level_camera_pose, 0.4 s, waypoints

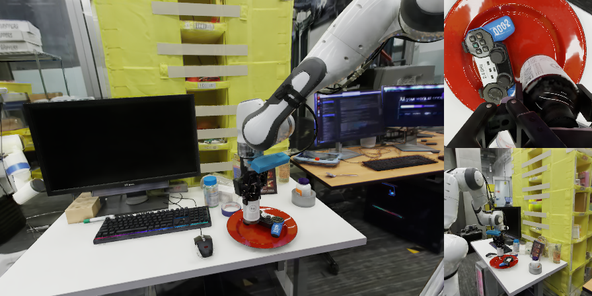R 82 379 691, 0 100 0, -82 0 -58, 59. Camera 521, -2 26 97, 100 6 0
R521595423500600500418500442059

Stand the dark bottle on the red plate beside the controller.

R520605423500600500418500442019
